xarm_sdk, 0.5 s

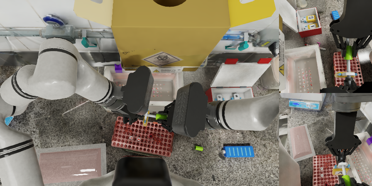R 232 -63 323, 11 50 -86, 98 -21 0, 17. L 246 9 295, -8 -39 -92, -98 20 0, 8. Camera 149 5 845, 29 0 -96, 1 -100 0
right.set_servo_cartesian([231.7, -63.2, 323.4, 179.9, -31.0, 78.0])
right.set_gripper_position(239)
left.set_servo_cartesian([246.2, 8.7, 295.4, -179.9, -23.5, -101.7])
left.set_gripper_position(106)

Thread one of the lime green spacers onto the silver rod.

right.set_servo_cartesian([233.3, -50.2, 320.5, 179.9, -31.2, 78.3])
right.set_gripper_position(0)
left.set_servo_cartesian([246.3, 8.7, 295.3, -179.9, -23.4, -101.8])
left.set_gripper_position(0)
